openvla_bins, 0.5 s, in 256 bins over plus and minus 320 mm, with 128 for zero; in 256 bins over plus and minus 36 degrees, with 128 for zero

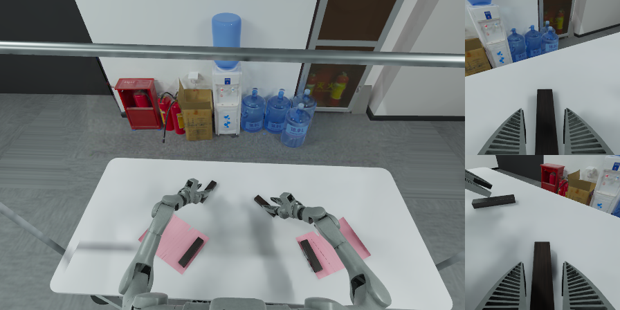R 199 266 1348, -54 -2 84, 73 -51 46, 60. L -157 192 1401, 39 -10 91, 86 39 -33, 62. Camera 1239, 1 -66 -75

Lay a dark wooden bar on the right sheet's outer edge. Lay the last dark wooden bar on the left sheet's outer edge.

126 134 138 128 128 128 125 130 134 138 127 128 128 130
